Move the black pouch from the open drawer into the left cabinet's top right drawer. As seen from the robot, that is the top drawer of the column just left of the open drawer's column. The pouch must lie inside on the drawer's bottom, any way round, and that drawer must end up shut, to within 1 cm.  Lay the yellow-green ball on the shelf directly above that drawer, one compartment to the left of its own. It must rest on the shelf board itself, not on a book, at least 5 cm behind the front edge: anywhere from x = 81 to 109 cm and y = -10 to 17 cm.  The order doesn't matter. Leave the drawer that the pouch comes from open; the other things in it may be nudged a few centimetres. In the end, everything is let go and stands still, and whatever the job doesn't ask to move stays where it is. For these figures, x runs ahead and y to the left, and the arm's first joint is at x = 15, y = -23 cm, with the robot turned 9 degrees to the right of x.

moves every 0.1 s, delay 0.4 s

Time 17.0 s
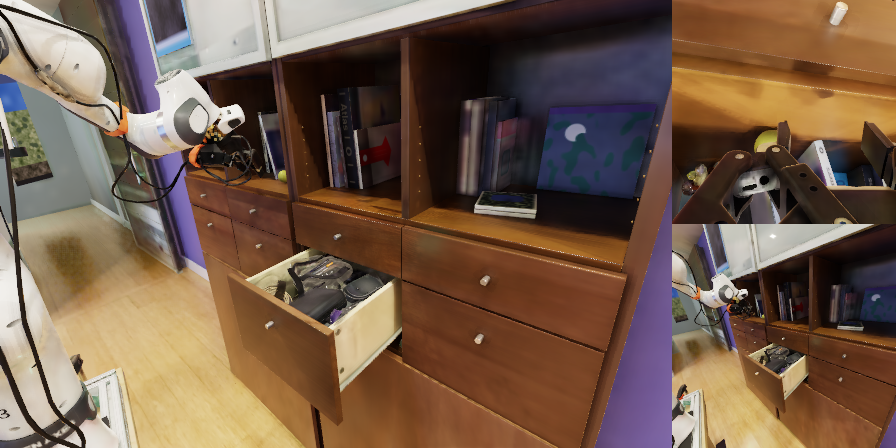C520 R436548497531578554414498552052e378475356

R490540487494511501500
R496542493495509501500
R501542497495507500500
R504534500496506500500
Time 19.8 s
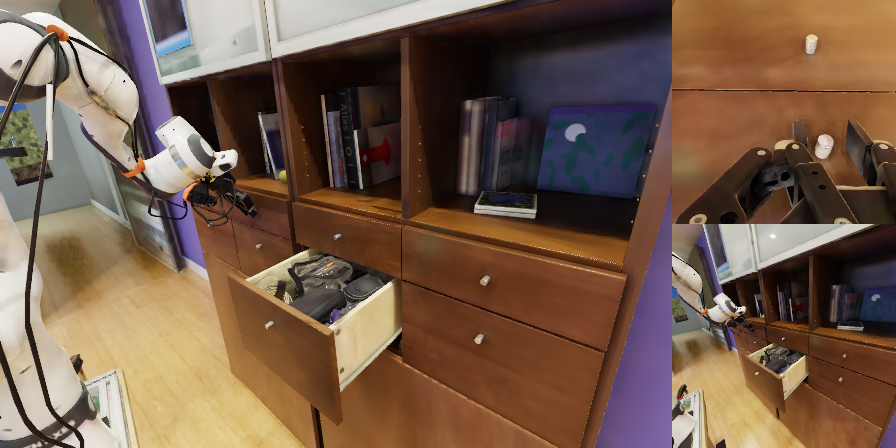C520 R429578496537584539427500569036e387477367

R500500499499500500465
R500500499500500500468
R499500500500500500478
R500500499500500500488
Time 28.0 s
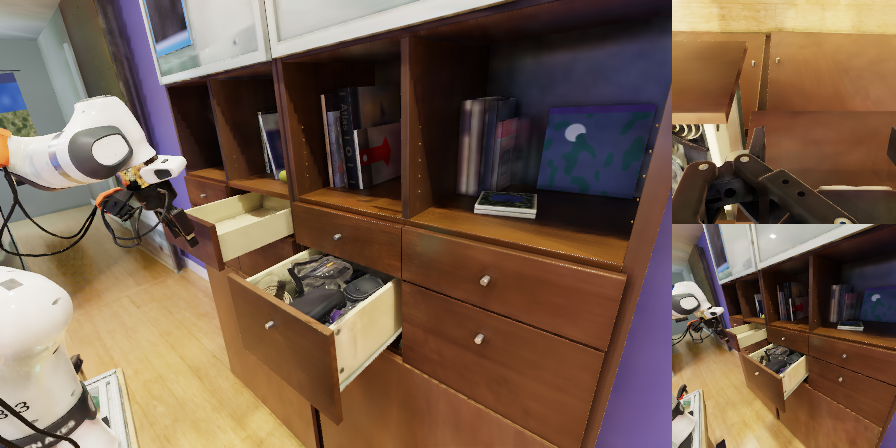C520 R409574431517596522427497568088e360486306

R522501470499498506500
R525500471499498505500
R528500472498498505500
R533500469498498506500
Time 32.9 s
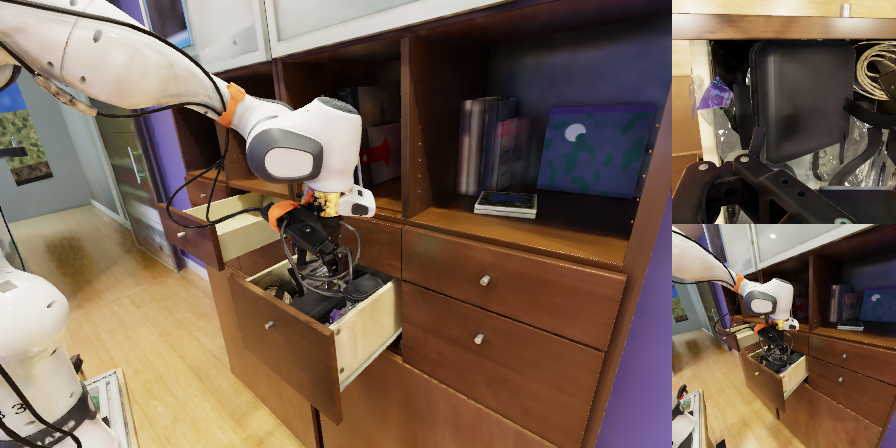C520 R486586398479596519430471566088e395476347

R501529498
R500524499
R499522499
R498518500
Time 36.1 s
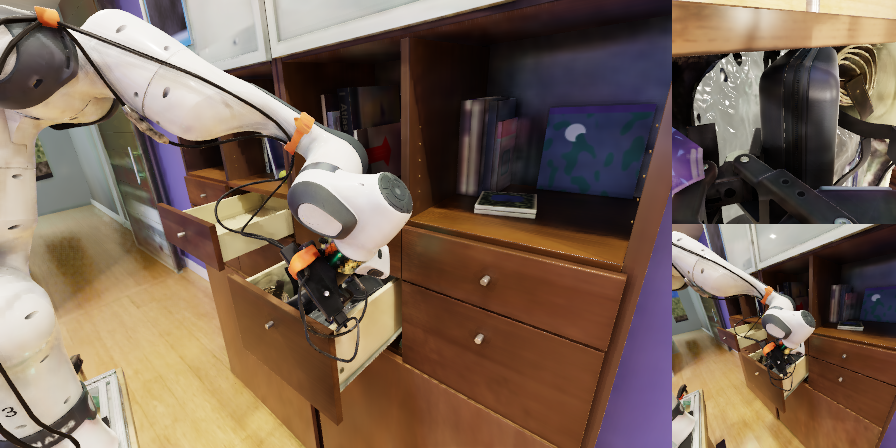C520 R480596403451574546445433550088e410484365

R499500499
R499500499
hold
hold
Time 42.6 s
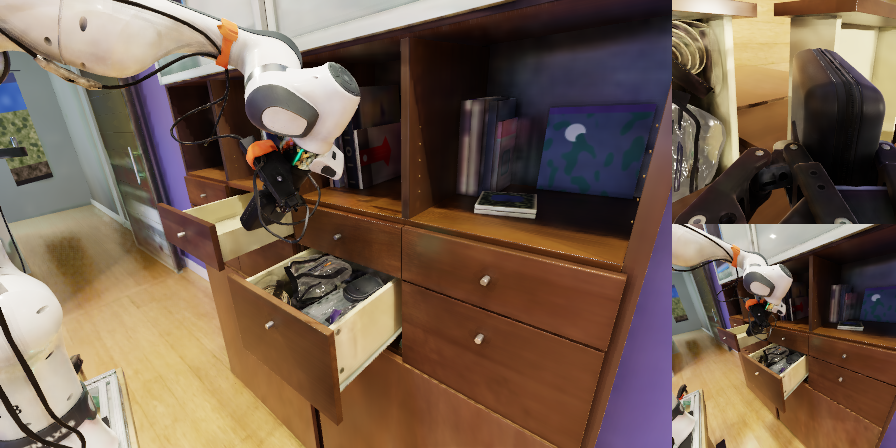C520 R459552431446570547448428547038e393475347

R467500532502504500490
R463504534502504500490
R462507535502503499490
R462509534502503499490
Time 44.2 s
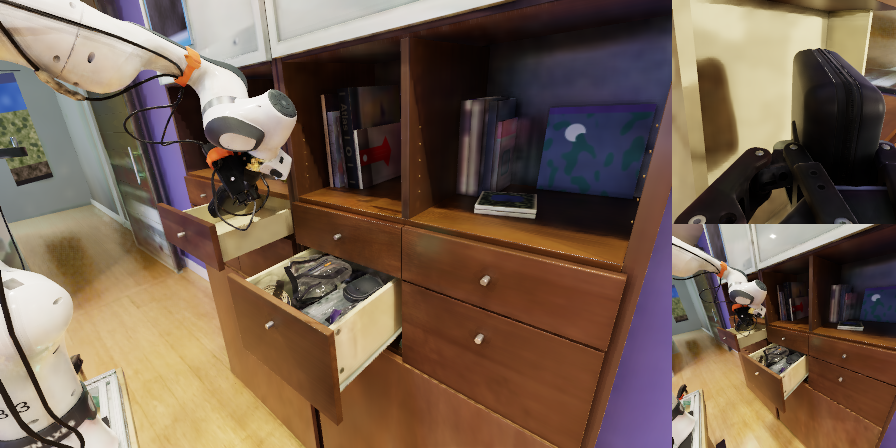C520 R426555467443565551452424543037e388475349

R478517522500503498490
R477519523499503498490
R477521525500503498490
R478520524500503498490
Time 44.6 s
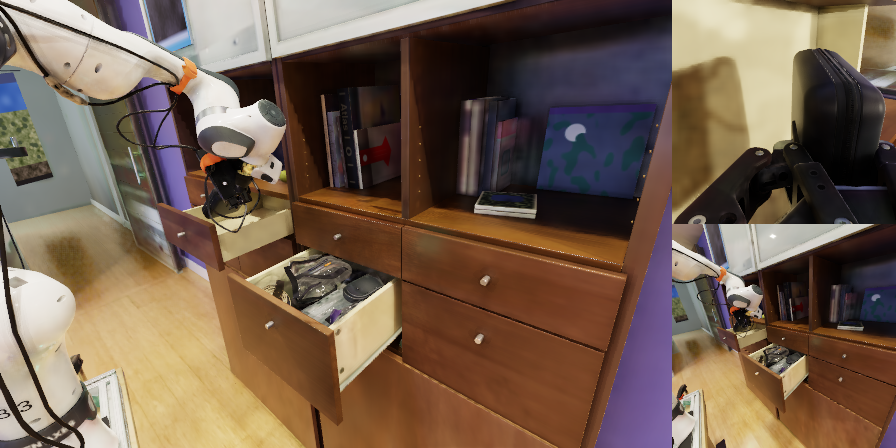C520 R418559476442564551453423543037e387475353

R481523521500503498490
R486525516500503498490
R492526512500503498490
R496528509500502497490
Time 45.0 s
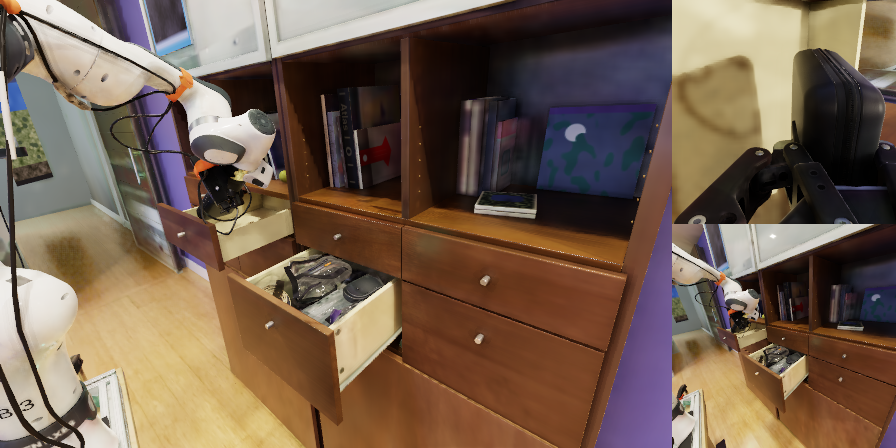C520 R411562482442564551453423543037e387475356

R499522505501502497490
R501515502501501496490
R502508500501501496540
R502504500501501496540
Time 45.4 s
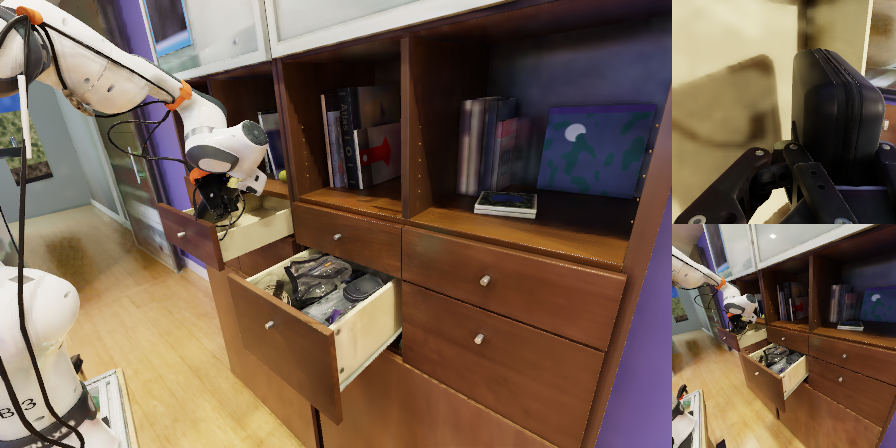C520 R405569489442563551455423544037e387476362

R502503500501502497540
R502503500501502497540
R501503499501501497533
R500503497501501498523
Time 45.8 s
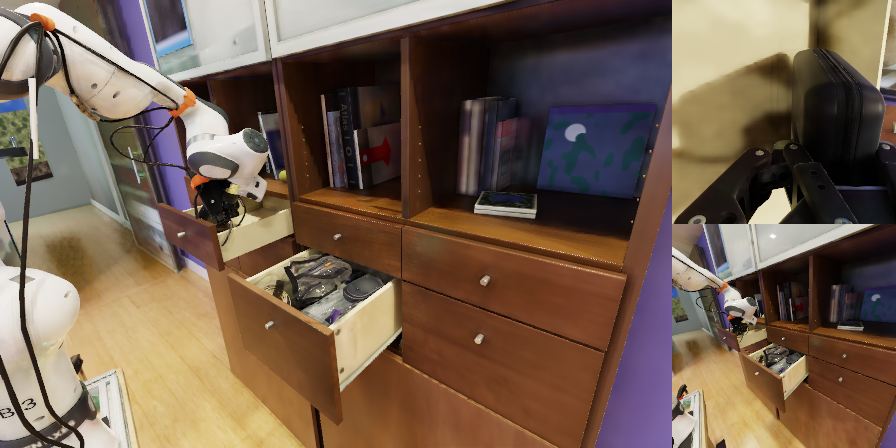C520 R404572490442563551454423544037e388477364

R500503495500500499513
R500502494
R500500495
R500499496
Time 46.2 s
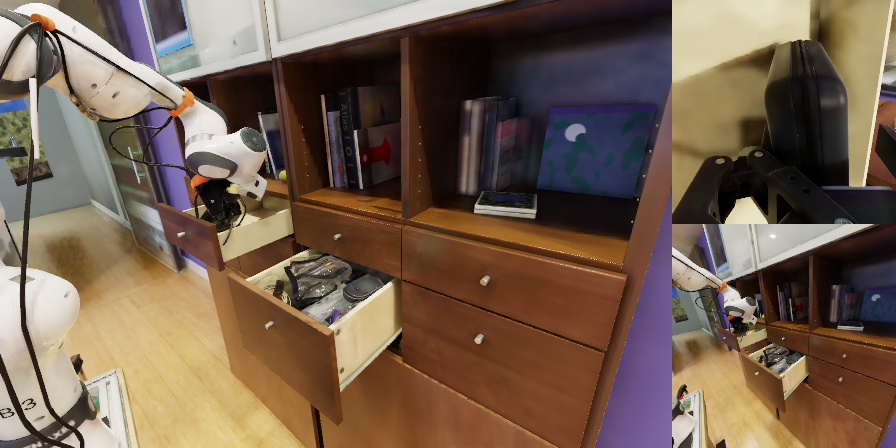C520 R405572491444564552453423544075e388477364

R500498497
R499499498
hold
hold
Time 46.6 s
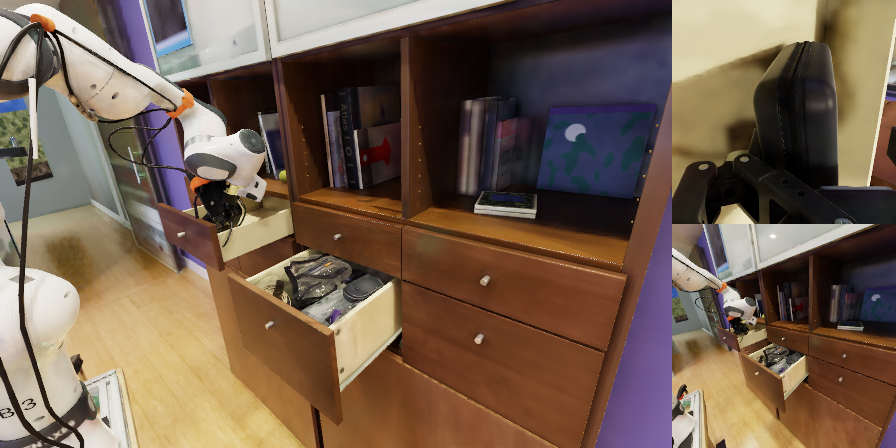C520 R405574490445565552453424544088e387477364

hold
R500509500496500496500
R500517501492500491500
R501523500488500488500
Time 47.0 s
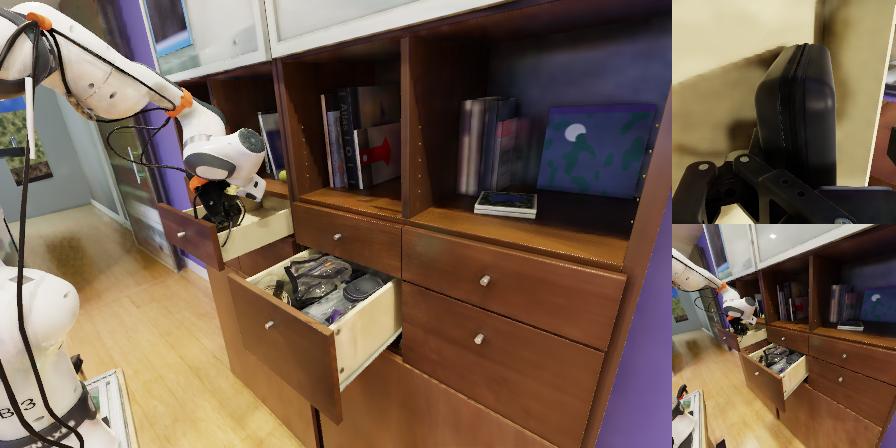C520 R405573490445565553453424544088e387477363

R502525500486501487500
R508520496487501488500
R513516493489501490500
R515511491491501492500
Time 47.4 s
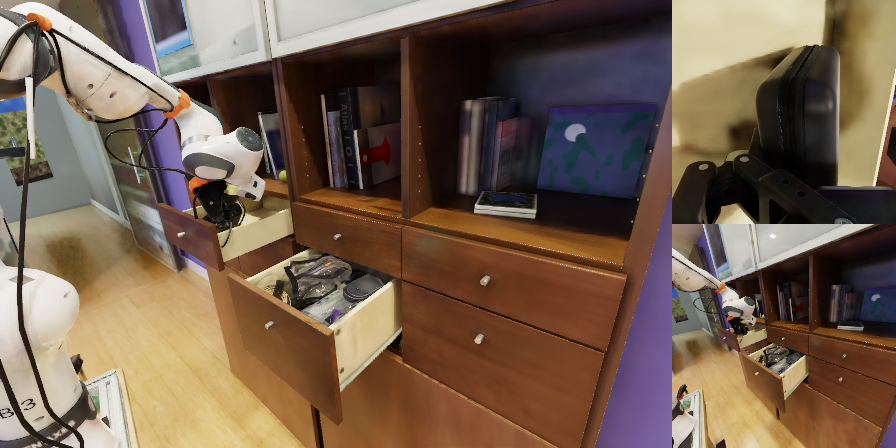C520 R405575489447569550449427546088e387477363

R512507494494502495500
R512505494495502496500
R512503494495502496500
R512503493495502496500
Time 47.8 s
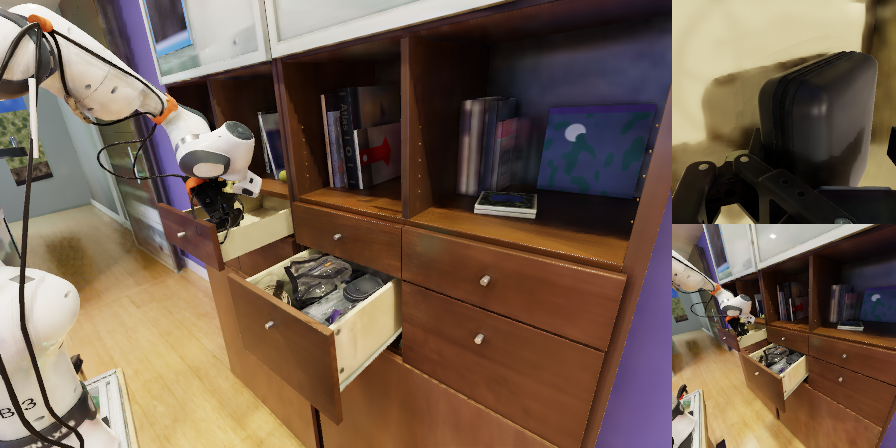C520 R406580487456580542441439553088e386477364

R511502493495502496500
R510501493495501497500
R511501492496501497500
R510501492496501497500
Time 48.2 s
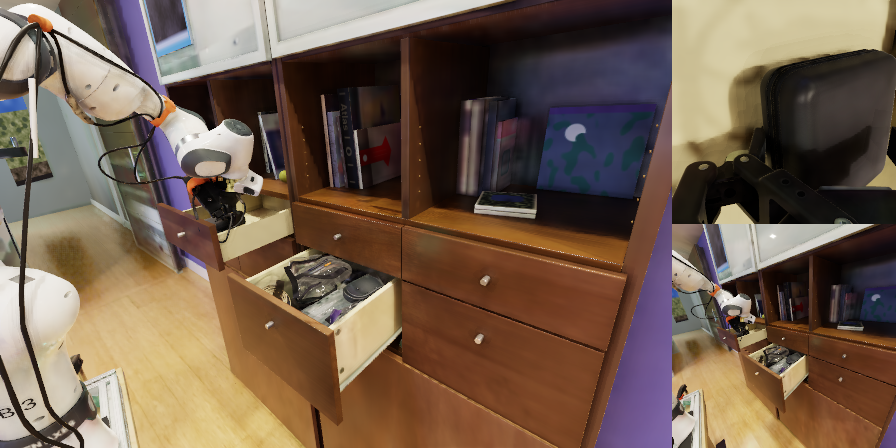C520 R409582485460583538438444556088e386477364

R507501494497501498500
R505501495497501499500
R503502496497502500500
R503502497497502500500
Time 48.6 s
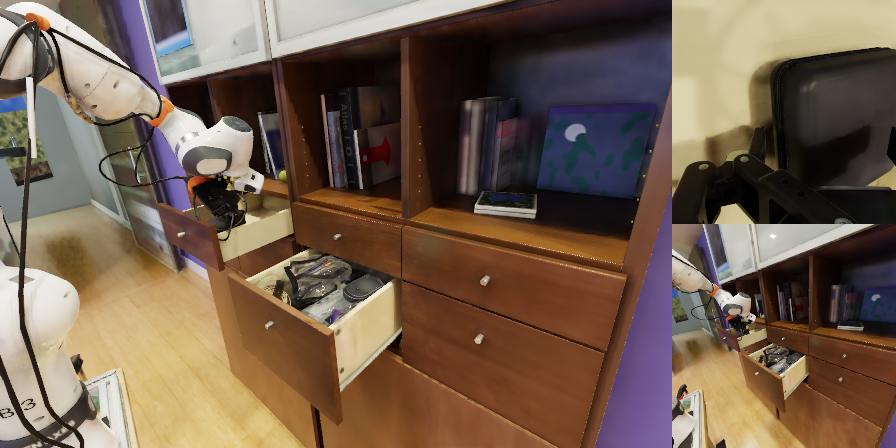C520 R411582483463585536436448557088e386476363

R503502497
R503502497
R502501498
hold
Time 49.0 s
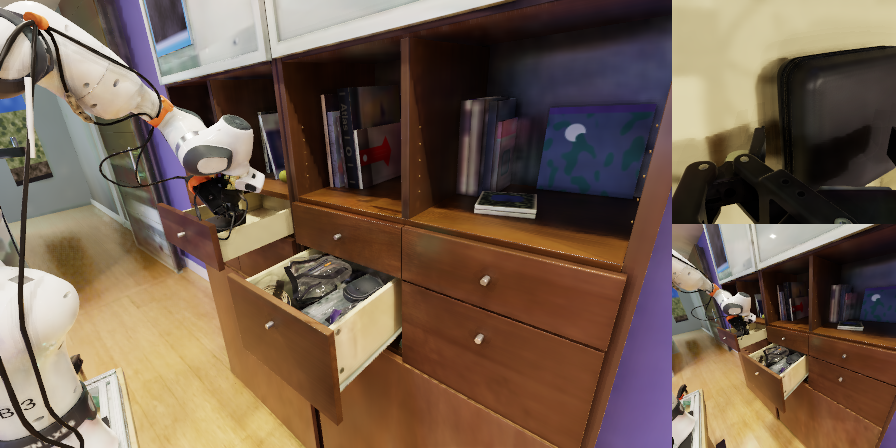C520 R412582483464586536436449558088e386476363

hold
R497500500
R497500500
R498500500
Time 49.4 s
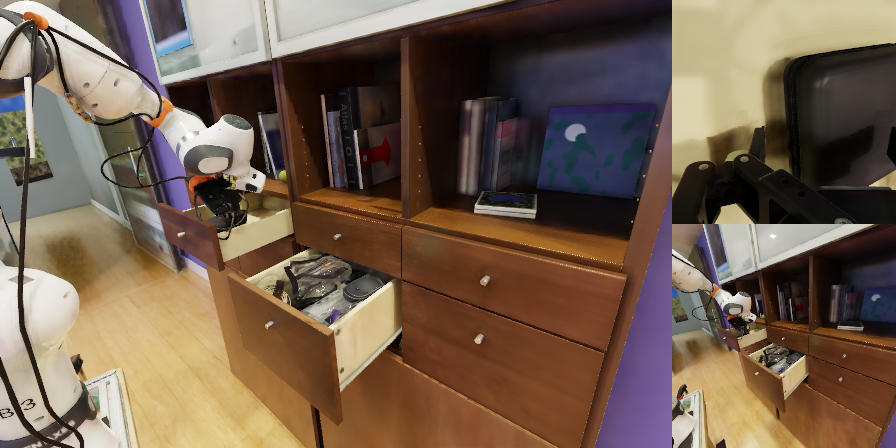C520 R413582482465587535437450559088e386476363

hold
hold
hold
hold
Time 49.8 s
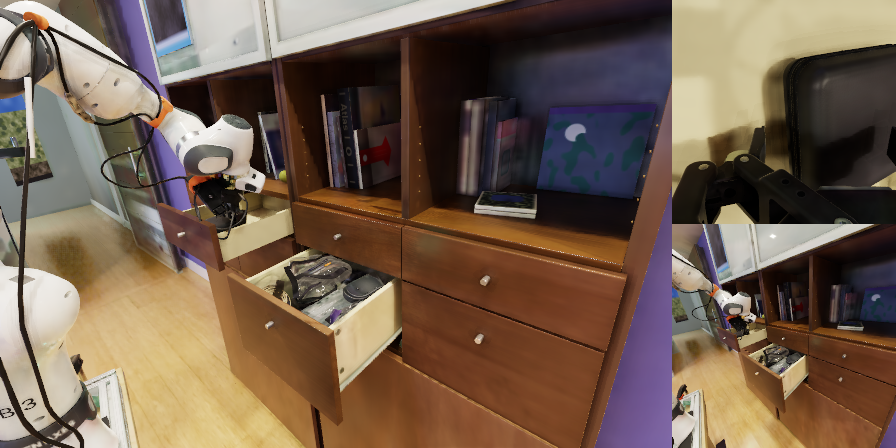C520 R413582482465587534437451560088e386476363

hold
R501476498497500492500
R501453495494500485500
R494440490494501480500
R486436487496502479500
R478444479499503478500
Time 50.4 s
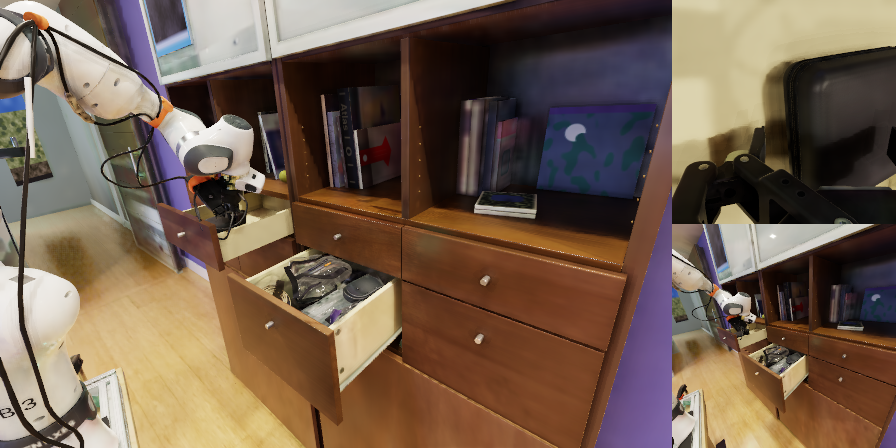C520 R413582481465587533436452560088e386476362

R475453473500503477500
R470468466501503478500
R468478461502503479500
R473487465503503484500
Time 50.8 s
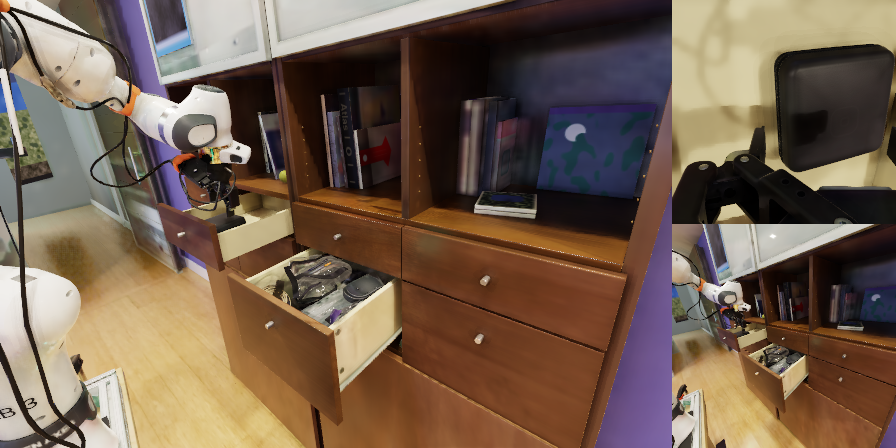C520 R413567479484595527429470563088e382475353

R474494463504503485500
R475498463505503486500
R473501462506503485500
R471507462508502484500
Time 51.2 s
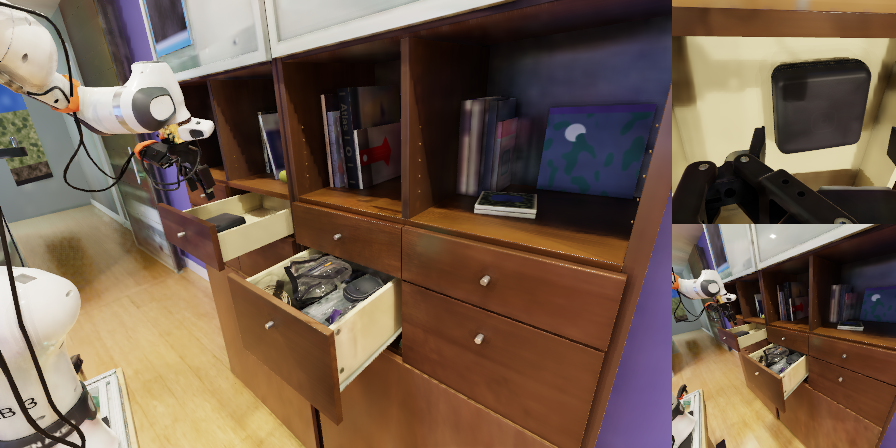C520 R404555472506596527425486565088e376474338

R471512463509502484500
R477513468508501486500
R487524477508501489500
R495534486507500491500
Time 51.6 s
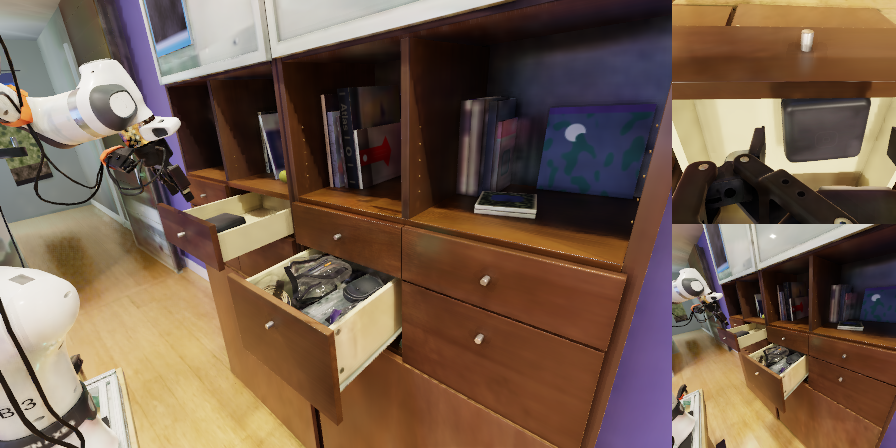C520 R395554462520594528426495567088e370477325

R500539493506500493500
R506541502505500495500
R510538509505499496500
R515527518504499497500
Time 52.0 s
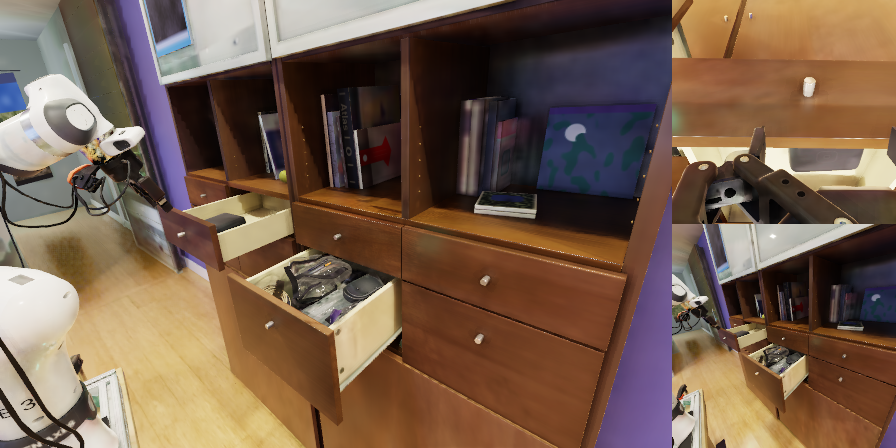C520 R387559453531589533427500569088e363482313

R518518524503499498500
R523510533
R527505539
R529502545
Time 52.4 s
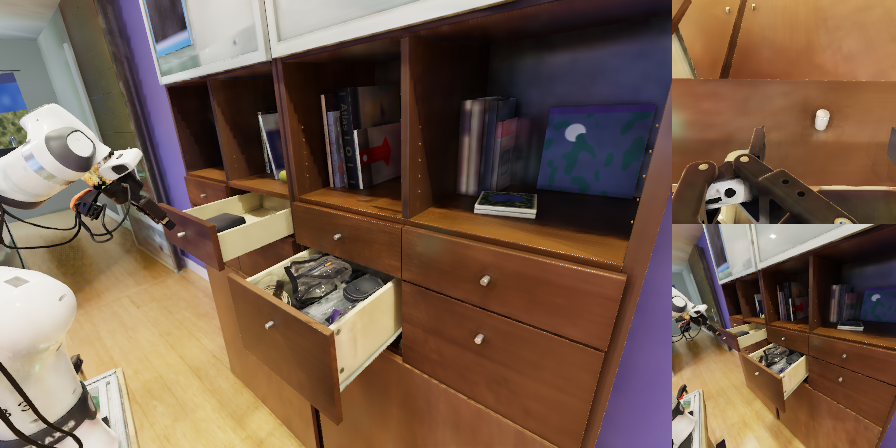C520 R388568451536586536428501569088e360483313

R531502549
R533502552
R525502544
R526502544500497501500
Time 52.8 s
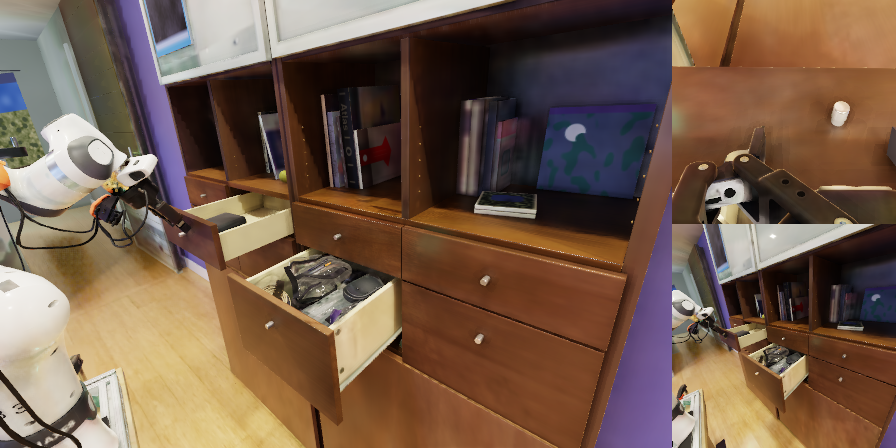C520 R396572456538585537429501570088e359479322

R527502545500497501500
R530501549500496501500
R523502542501496501500
R525502544501497501500
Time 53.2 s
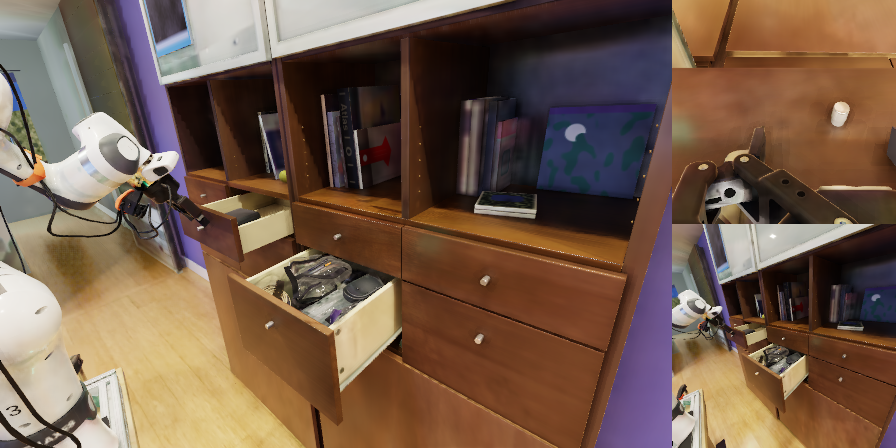C520 R405573466539585537429501571088e362476334

R527502546501497501500
R530502549501497501500
R523502542501497502500
R522502541502497502500
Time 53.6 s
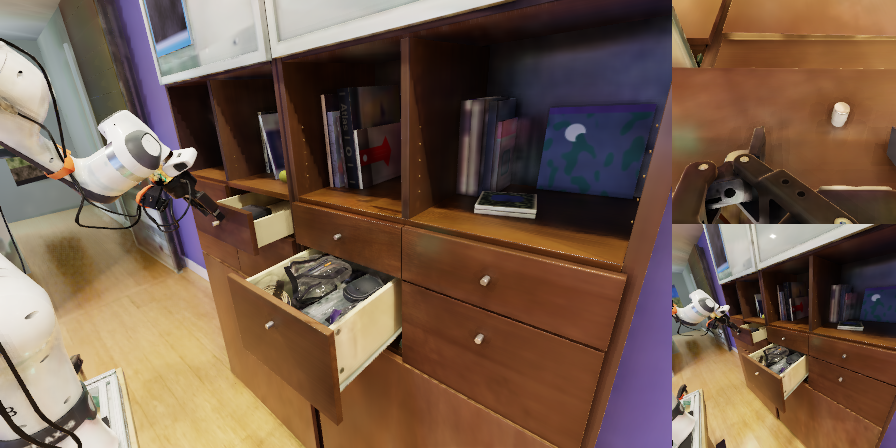C520 R413572474539585536429502571088e367475344

R520502539502497502500
R519502537501497502500
R517502535501497502500
R514502533501497502500
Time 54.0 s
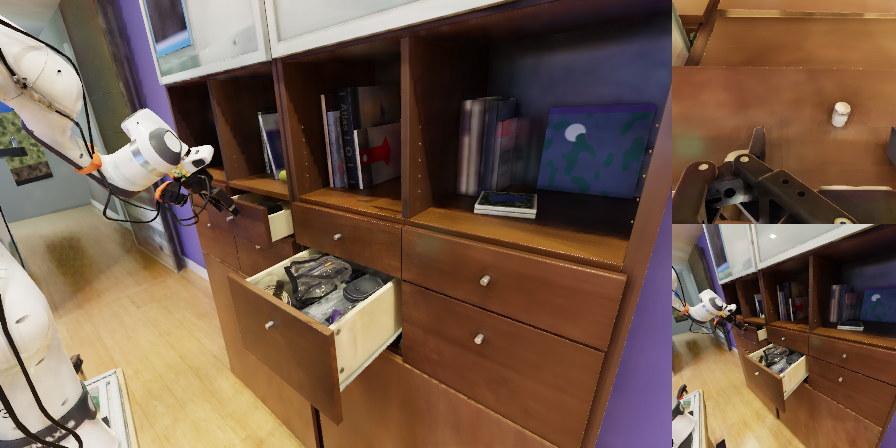C520 R421572482539585536429503570088e373474353

R511502529501497501500
R507501524501497501500
R506501521
R505501519
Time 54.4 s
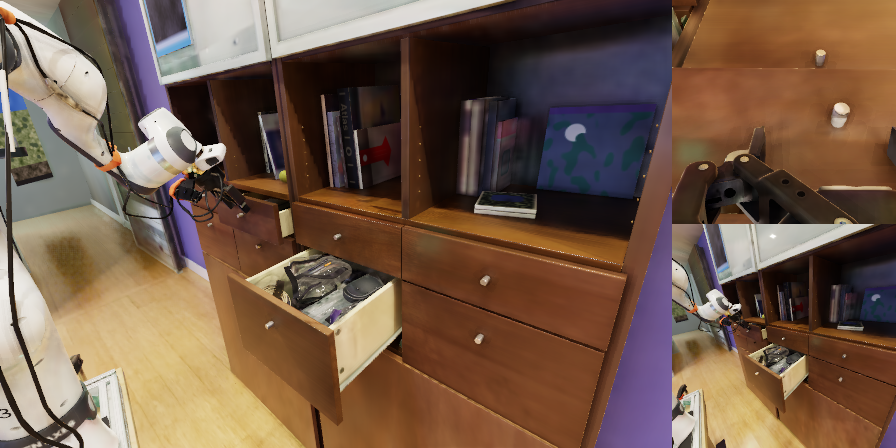C520 R426573489539585537429502570088e379475359

R506500519
R507500519
R507500519
R506500518
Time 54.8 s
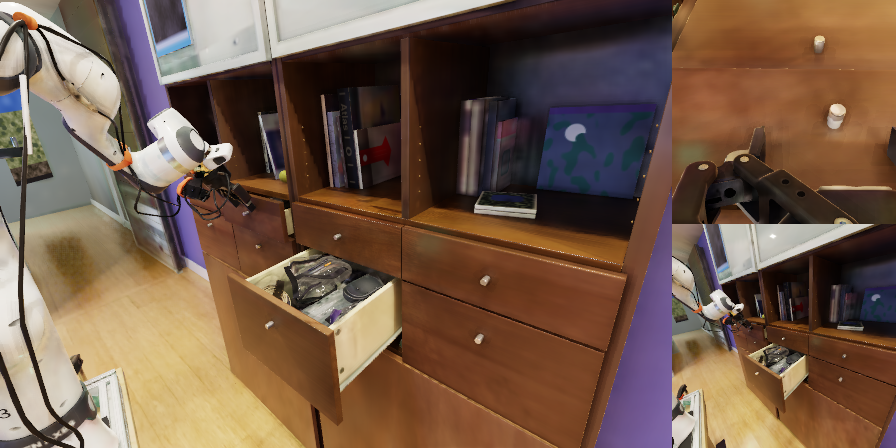C520 R429573492538585537429502570088e382476362

R504500516
R502500514
R501500512
R501500511
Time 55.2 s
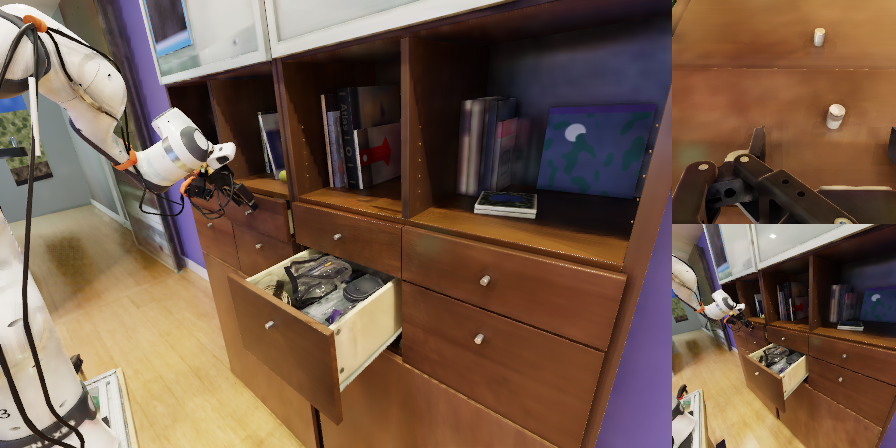C520 R431573494538585537429501570088e384476364

R500500510
R500500508
R499501505
R499500502
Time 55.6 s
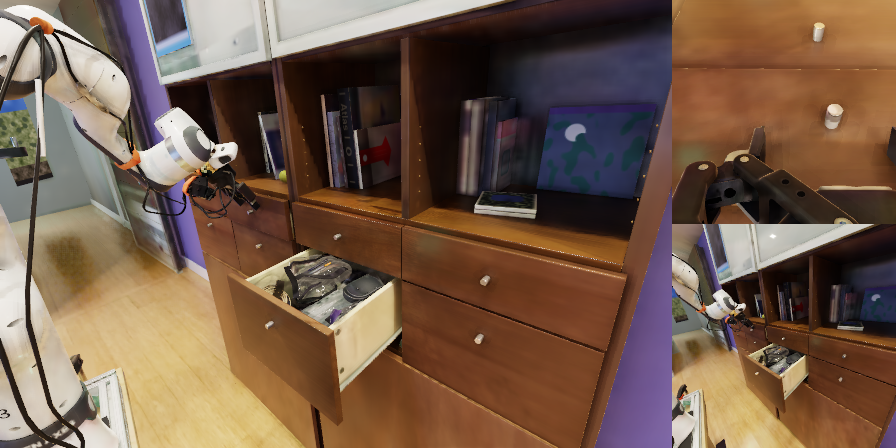C520 R431573496538585538428501570088e385477365

R498500500
hold
hold
hold
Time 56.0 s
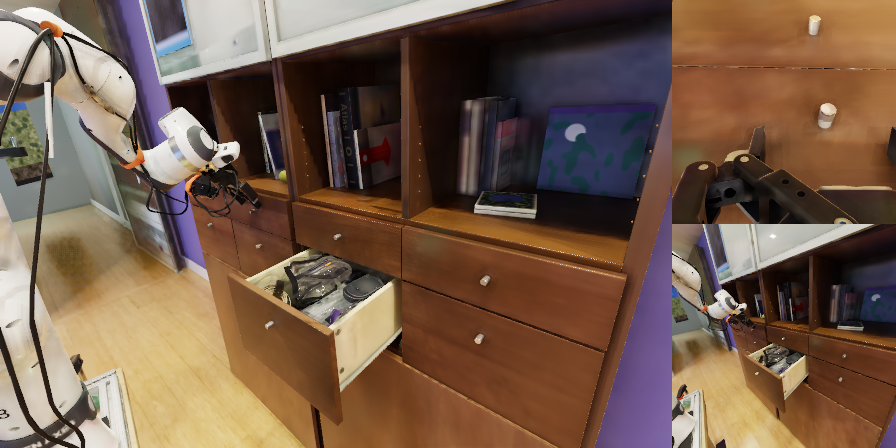C520 R432573498537585538427501569088e386477366

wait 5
R489488488
R479475477
R470464465
R465457454
R473468457498502498500
R483481465498502498500
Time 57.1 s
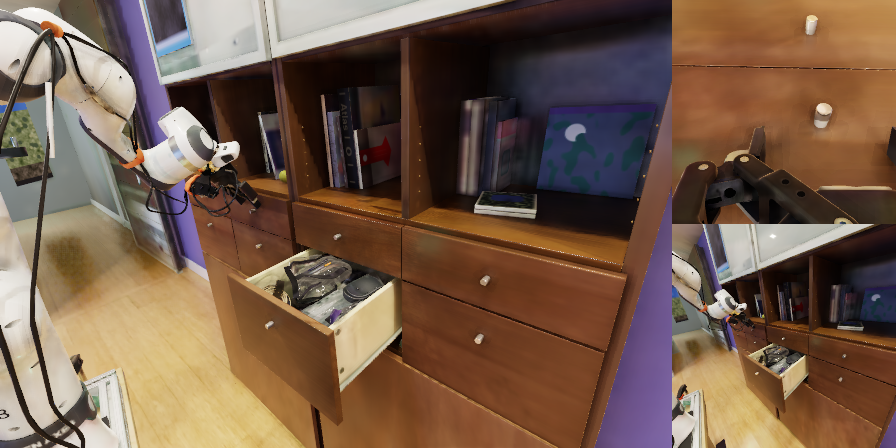C520 R431572498536585539427500568088e385477365

R493494474498502499500
R498502482498502500500
R500505486497502500500
R500503488
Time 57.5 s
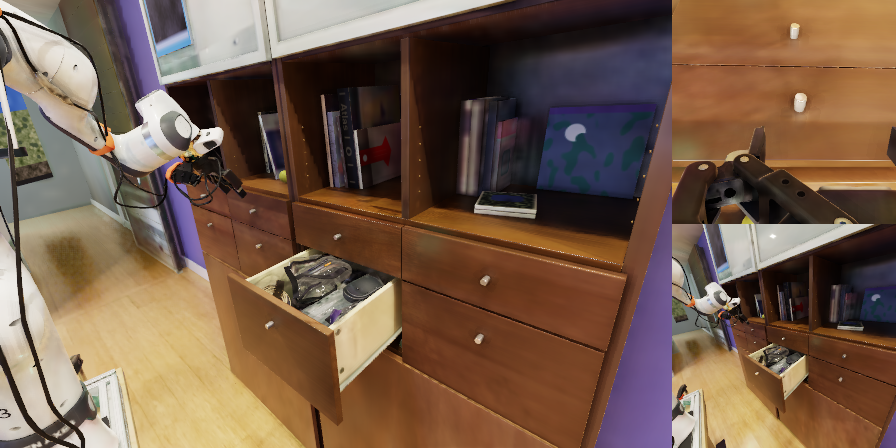C520 R422561493536584541426499567088e376475357

R500501490
R500499493
R499498496
R499498498
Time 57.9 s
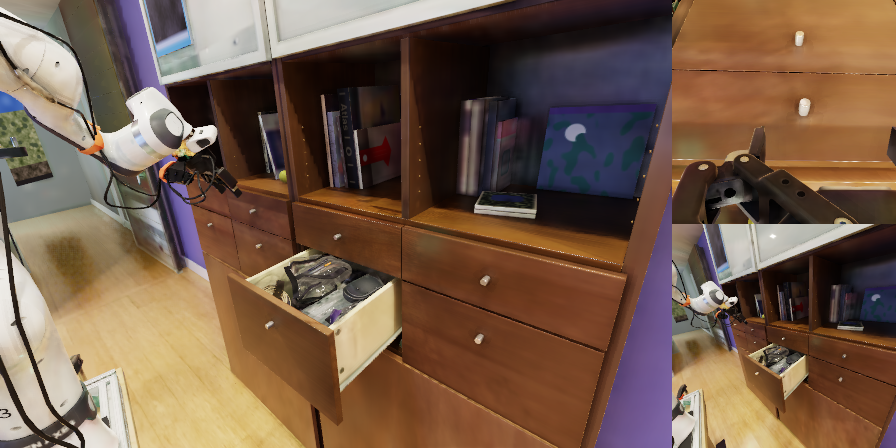C520 R421560489536584540426500568088e373474353

hold
hold
hold
hold
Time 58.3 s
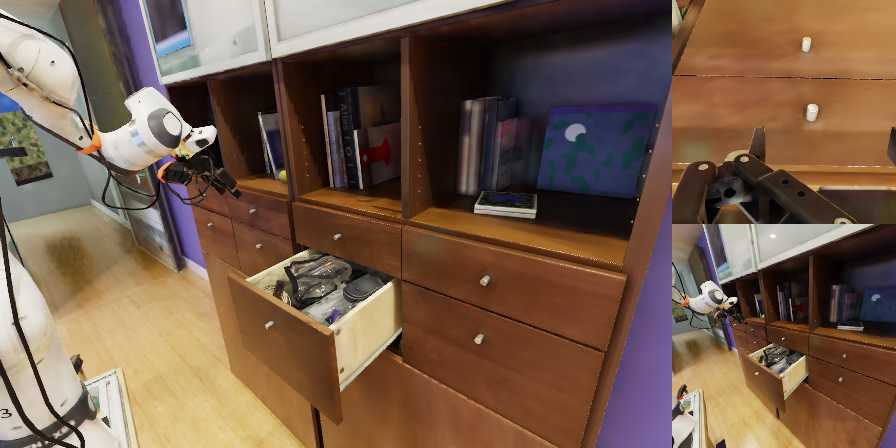C520 R421561487537585538427501569088e372474352

hold
hold
hold
hold
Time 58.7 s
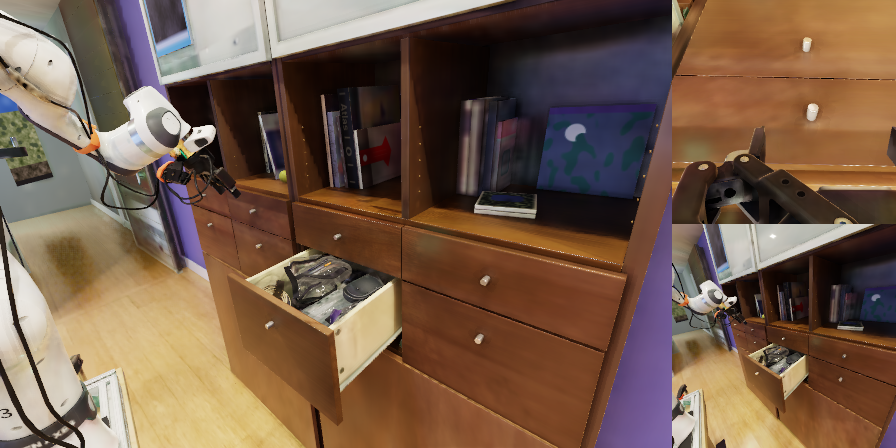C520 R421560487537585538427501569088e372474352

hold
hold
hold
hold
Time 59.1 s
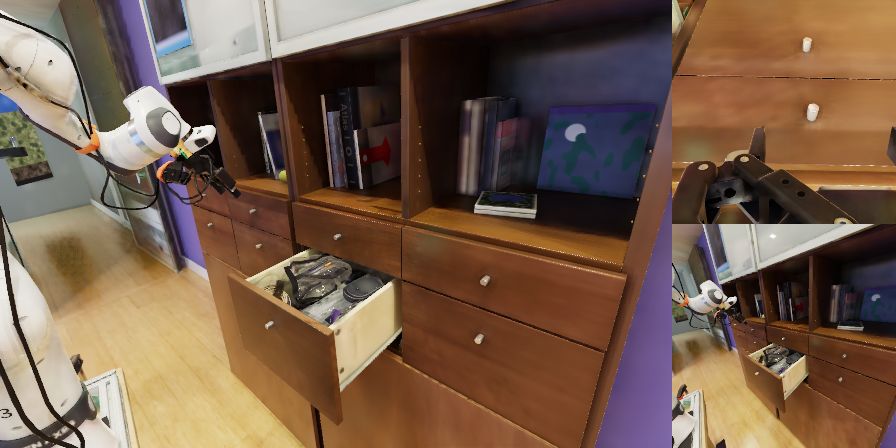C520 R421560487537585538427501569088e372474352

hold
hold
hold
hold
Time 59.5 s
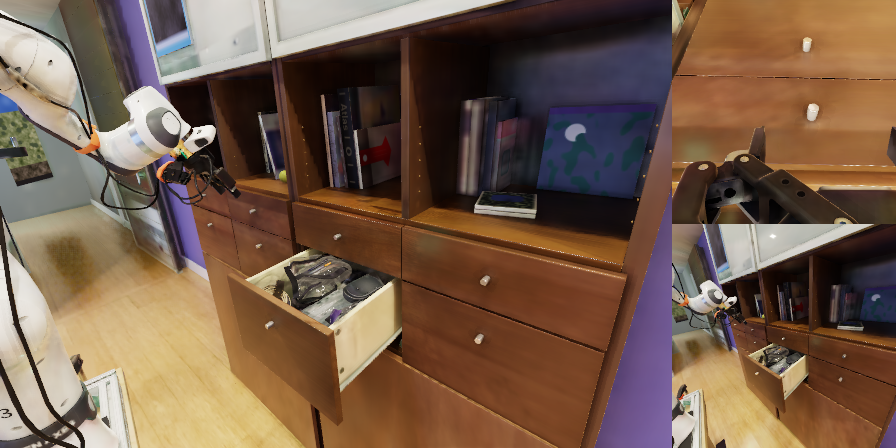C520 R421560487537585538427501569088e372474352

hold
hold
hold
hold
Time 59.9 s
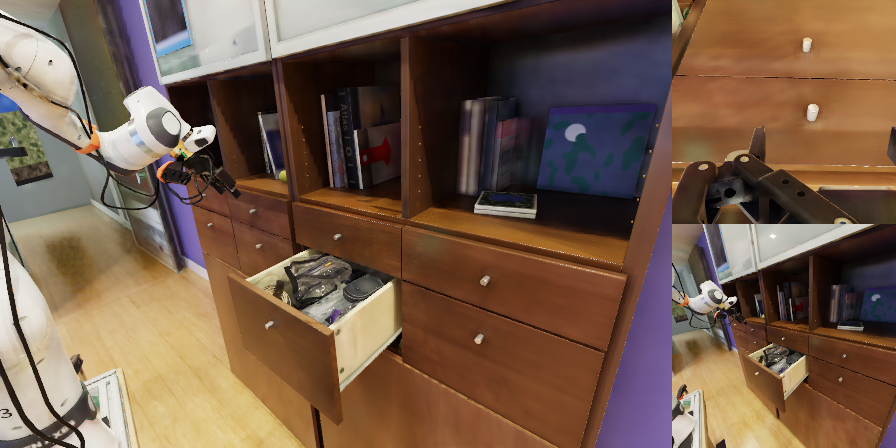C520 R421560487537585538427501569088e372474352

done
